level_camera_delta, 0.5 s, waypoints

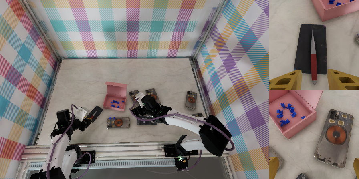R 48 858 400, -46 69 56, 76 -2 66, 92. L -280 898 325, 35 71 61, 87 -1 -49, 31. Camera 965, 2 86 52, 100 -2 0

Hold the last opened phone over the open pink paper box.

R468509441496443497501 L500500500500500500501
